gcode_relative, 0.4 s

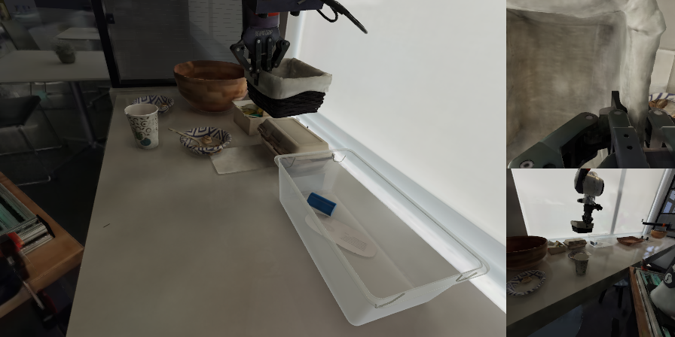R 519 -397 234, 8 -6 -99, -85 52 -10, 13. Camera 21 -691 396, 71 42 -57, 55 -83 8

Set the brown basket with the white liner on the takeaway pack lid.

G91 G1 X35.9 Y-2.3 Z-33.2 A-0.3 B0.0 C0.1 S0.3
